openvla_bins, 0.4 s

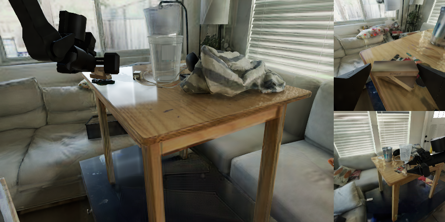R -232 -147 720, 9 -4 100, 100 3 -9, 85. Camera 182, -1 -92 -39

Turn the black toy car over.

128 118 122 128 129 127 255
